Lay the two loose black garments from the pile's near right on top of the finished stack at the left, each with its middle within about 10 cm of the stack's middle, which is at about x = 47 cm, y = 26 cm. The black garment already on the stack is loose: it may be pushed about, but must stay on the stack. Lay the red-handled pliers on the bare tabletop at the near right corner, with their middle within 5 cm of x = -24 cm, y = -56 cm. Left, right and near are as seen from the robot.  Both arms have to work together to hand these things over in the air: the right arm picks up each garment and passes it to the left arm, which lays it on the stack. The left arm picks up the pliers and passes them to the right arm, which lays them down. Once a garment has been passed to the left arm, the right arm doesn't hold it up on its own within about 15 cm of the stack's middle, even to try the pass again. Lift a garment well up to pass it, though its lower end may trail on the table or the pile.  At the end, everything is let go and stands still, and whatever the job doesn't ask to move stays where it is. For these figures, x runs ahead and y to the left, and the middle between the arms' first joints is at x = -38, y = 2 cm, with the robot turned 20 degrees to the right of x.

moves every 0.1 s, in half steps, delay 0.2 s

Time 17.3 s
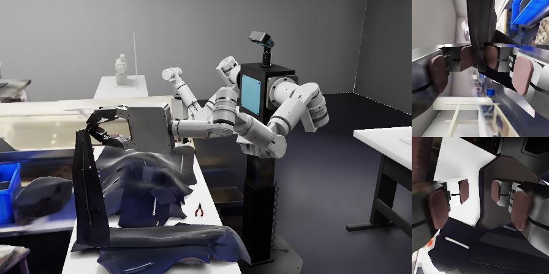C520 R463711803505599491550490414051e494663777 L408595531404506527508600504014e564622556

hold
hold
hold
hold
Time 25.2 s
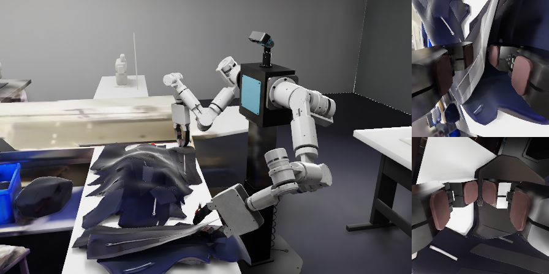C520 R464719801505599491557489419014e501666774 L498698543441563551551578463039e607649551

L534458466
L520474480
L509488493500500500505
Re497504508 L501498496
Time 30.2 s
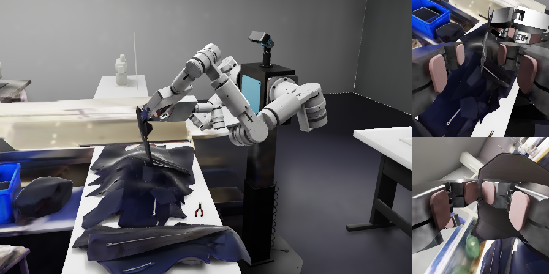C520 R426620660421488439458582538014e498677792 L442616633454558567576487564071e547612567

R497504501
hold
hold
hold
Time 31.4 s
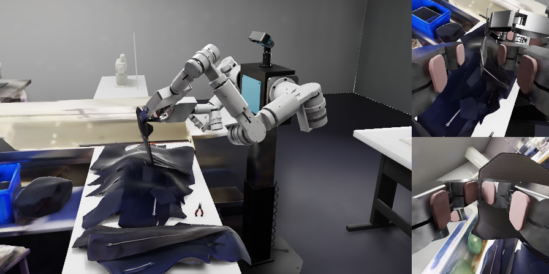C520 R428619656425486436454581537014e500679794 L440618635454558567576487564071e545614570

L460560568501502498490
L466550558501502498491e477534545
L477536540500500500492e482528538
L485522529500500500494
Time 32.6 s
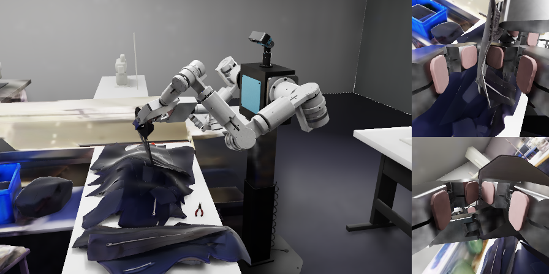C520 R428619656425486435454581536014e500679794 L428634653454558567576487564014e539624582

Le497504509
hold
hold
hold
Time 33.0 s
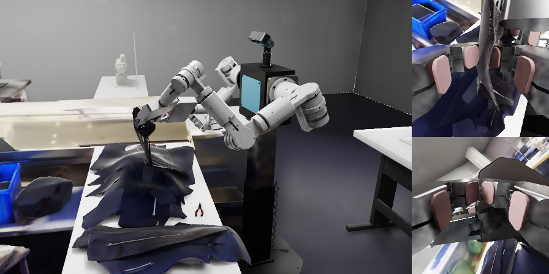C520 R428619656425486435454581536014e500679794 L428634654454559567576486563013e538624583

hold
hold
hold
hold
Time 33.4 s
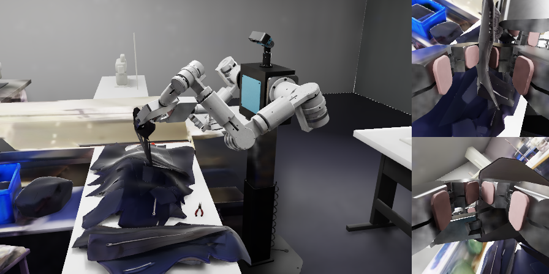C520 R428619656425486436454581536014e500679794 L428634654454558567576486563014e538624583

hold
hold
R502502501500500500519
R501502503500500500519
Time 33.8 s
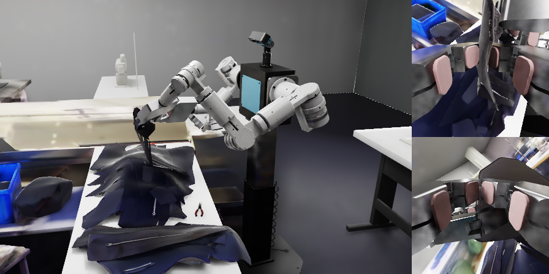C520 R428619656425486436454581536014e500679794 L428634654454558567576486563014e538624583

R508502507500500500521e541522498
R514502509500500500515e554528498
R512508519 L497486486490500509500
R509506529 L493472474481502517500
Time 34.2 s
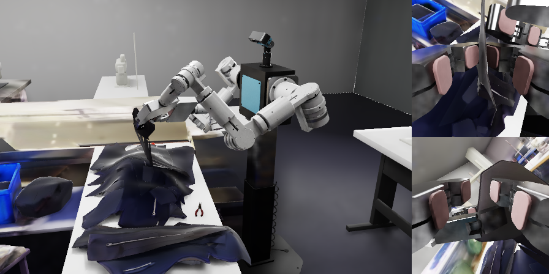C520 R428619657425486436454581537046e504681794 L427634654454558567576486563014e538624583

R506504530e533520521 L486448450466508530500
R505504527e541522517 L481428431452510544500
R503506516 L478420420450510550500e507474481
R501504503 L479420413450510548500e509484480
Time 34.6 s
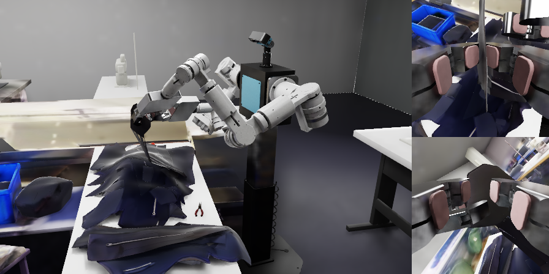C520 R430619663425486436454581537045e510685797 L425626646446562557579513560014e539620580

L477424406456506545500
Re525508496 L479432401461506543500
Re529508496 L482444391468504540500
L482452387476502536500
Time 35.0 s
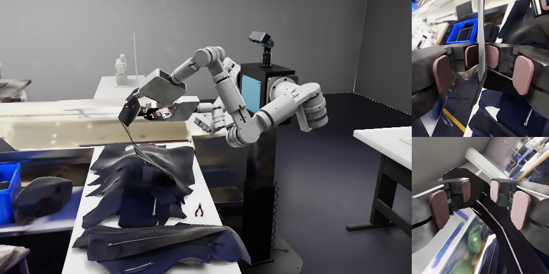C520 R431619664425486436454581537045e512686798 L420609627427556539569560542014e542617574

L483456383479500535500e541544470
L483460383479500533500e541548477
L483462385481502534500
Re520506497 L484462381483502534500
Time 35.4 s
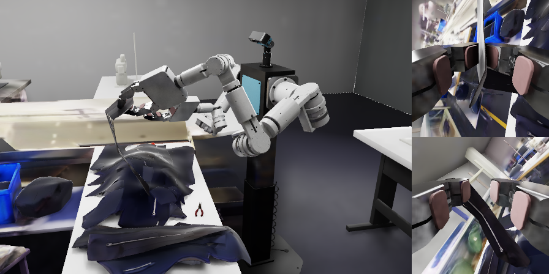C520 R431620664425486436454581536046e515687797 L416598603414540531548584525014e551624566

Re520506497 L485476377485500529500
L484482375487500525500
L487498374489500519500
L489508372494498517500
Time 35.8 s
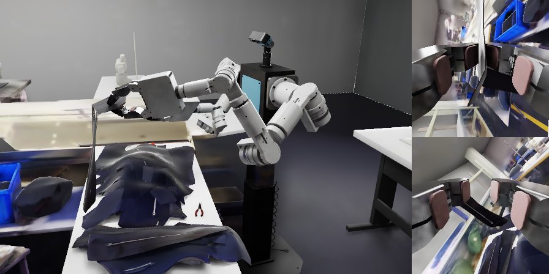C520 R431620664425486436454581537046e517687797 L412589578407522529526596511014e560631561

L489518372495498513500
L489522374496498511500
L492520388497498509500
L494516400499500508500
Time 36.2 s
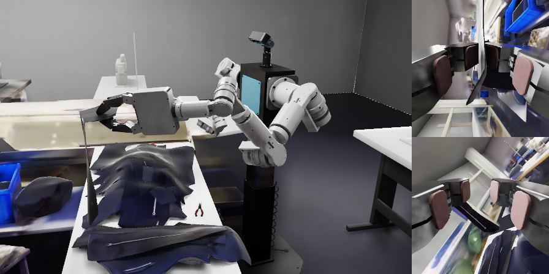C520 R431620664425486436454581537046e517688797 L410592551405512528514599504014e565630558

L496508430
L497504456501498503500
L499500480
Re510502497
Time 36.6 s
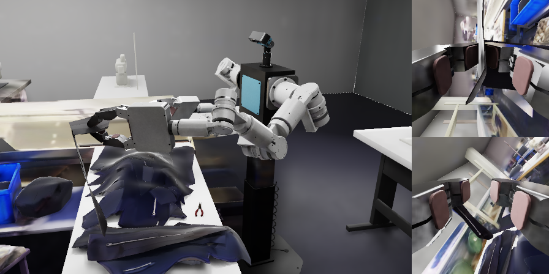C520 R431620664425486436454581537046e518688797 L408595532404507527508600503014e564623555

Re510502497
hold
hold
hold
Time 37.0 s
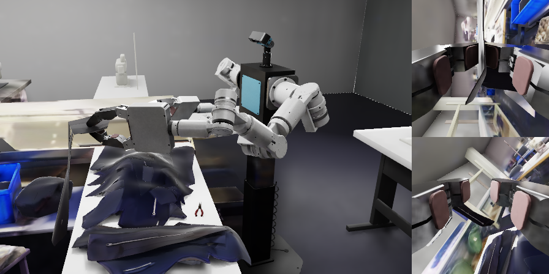C520 R431620664425486436454581537046e518688796 L408595532404507527508600503014e564622555

hold
hold
hold
hold
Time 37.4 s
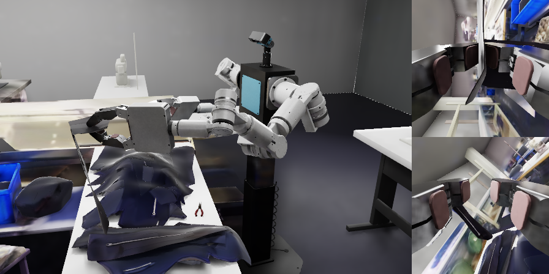C520 R431620664425486436454581537046e519688796 L408595532404507527508600503014e564622555

hold
hold
hold
hold
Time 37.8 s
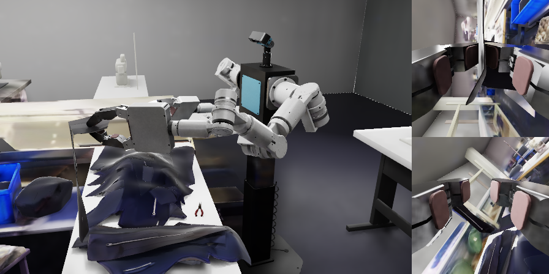C520 R431620664425486436454581537046e519688796 L408595532404507527508600503014e564622555

L518512502499502497500
L537524505
L568544506498500493500
L597562510496502488500
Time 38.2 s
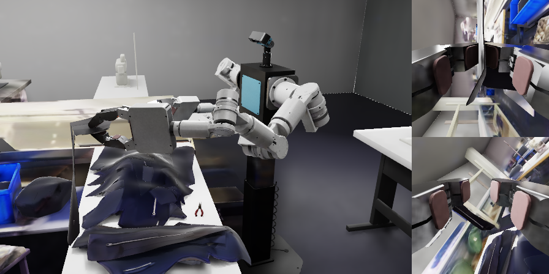C520 R431620664425486436454581537046e519688796 L411596531404507527508600502014e567624555

L605570509494502487500
L606568507496502488500
R500520494506494507500 L608570508496502488500
R503540486510490512500 L608572508497502486500
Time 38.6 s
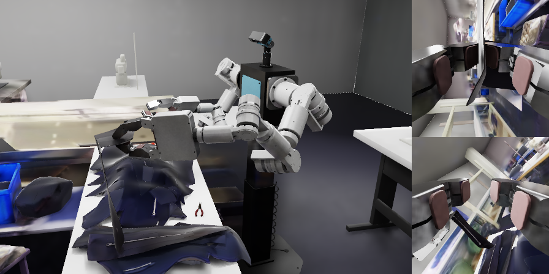C520 R431620664425486436454581537046e518688798 L431608534406516529516599500014e579636552

R515576478519482524500e482512589 L604574508497504486500
R528606465526472533500e477508615 L602576508496504488500
R542614466529468532500 L597582508495506490500
R553610471529466532500 L594586511495508490500
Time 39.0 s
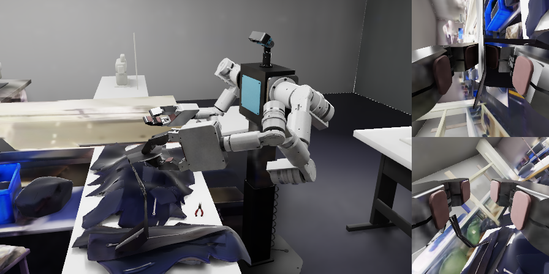C520 R434629659436483426438569537046e515689810 L454623536408525531526597497014e594645551

R568600472526462533500 L592590510496510488500
R571596475527464531500e515502540 L588592509498510489500
R571592479526464529500 L586590510497510490500
R577588477527462531500 L586596510495512490500
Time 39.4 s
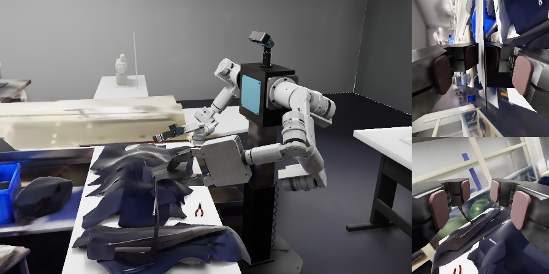C520 R449652651463487408414543528046e510688828 L474641539413534536533594491014e605652553

R571586481528462527500e390448532 L581596511495512490500
R570586483532460529500e371434521 L577598511493512489500
R556588487534462530500 L572604514491514490500
R538580489535466528500 L565606513489514490500
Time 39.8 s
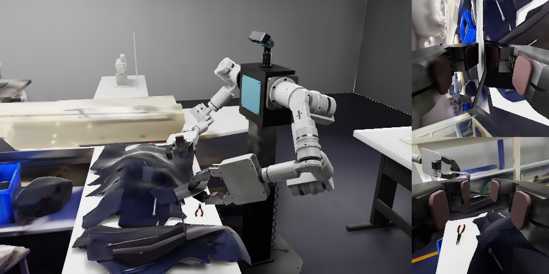C520 R467672646494503400402519507046e501683831 L492662542420542542538591484014e613656556

R532570493536466524500 L557602514489514490500
R520556492538466525500e418428427 L550598514488512491500e509520516
R520536492536470518500e437434415 L533584510494508493500e503524520
R522514493532476512500 L515568506499504497500
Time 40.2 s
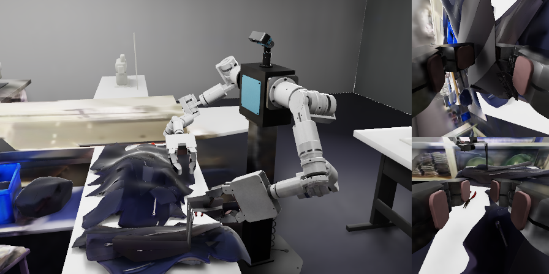C520 R477691644518532407402502482046e479668825 L505683544427551546541586470014e618660559

R517500495523484508500 L506550502
R514496497513490505500 L501538503
R504494495506496502500e508504473 L499520502
Re516518487 L501504503
